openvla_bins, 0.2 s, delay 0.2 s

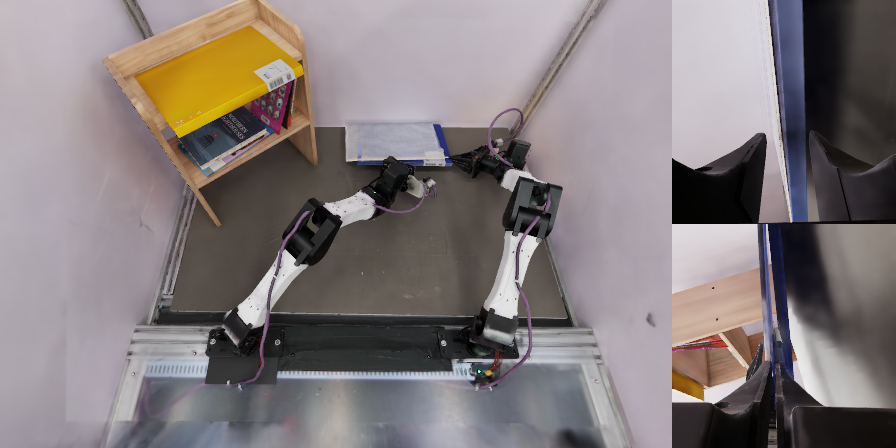R 391 -220 1124, -75 -43 51, 7 72 70, 3. L 184 -197 1103, 40 -58 71, -2 77 63, 31. Camera 938, -2 -48 -88

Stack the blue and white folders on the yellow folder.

128 128 128 128 128 128 0 128 129 128 134 128 128 0
